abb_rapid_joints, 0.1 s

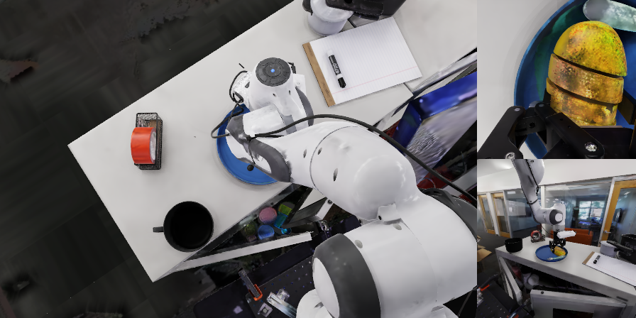R joints -22 20 10 -128 -7 146 -72, 539 -108 10, 0 0 -100, -90 44 0, 75. Camera 288 104 994, 20 -11 -97, -48 -88 0
MoveAbsJ [-21.7,19.5,10.0,-127.5,-6.5,146.5,-72.1], vmax, fine, tool0;
g_MoveTo 74.5;

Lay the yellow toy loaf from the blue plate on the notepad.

MoveAbsJ [-22.1,17.4,10.3,-127.6,-5.7,144.5,-72.5], vmax, fine, tool0;
g_MoveTo 34.7;
